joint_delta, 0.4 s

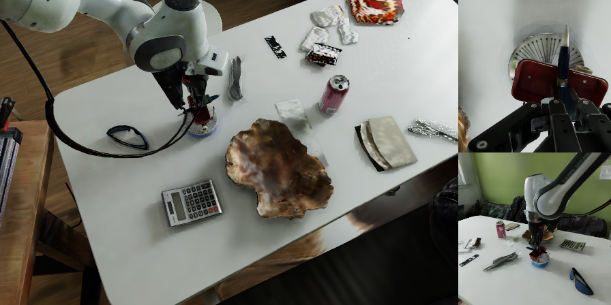R joints 24 37 0 -101 -3 140 0, 608 261 88, 2 -4 -100, -44 90 -4, 10. Camera 648 -308 897, 4 45 -89, 100 -8 0

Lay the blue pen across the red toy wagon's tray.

R500500500500498500501523
